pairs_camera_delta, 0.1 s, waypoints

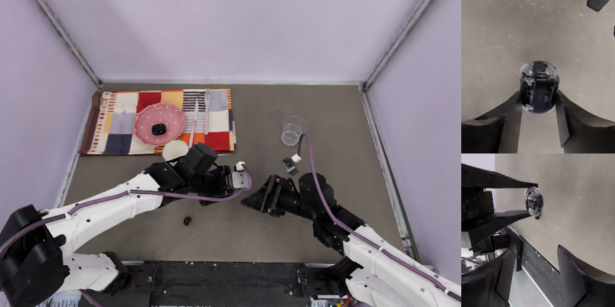R 56 134 673, -77 -18 61, 55 29 79, 51. L -30 116 725, 61 25 76, 11 91 -39, 40. Camera 801, 0 -45 -89

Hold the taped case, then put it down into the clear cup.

R: position x=-22 y=-21 z=+11 rotation rx=+3.0 ry=-0.6 rz=+2.9 grip=+1 | L: position x=+12 y=-6 z=-16 rotation rx=+2.5 ry=+5.6 rz=+1.1 grip=-20
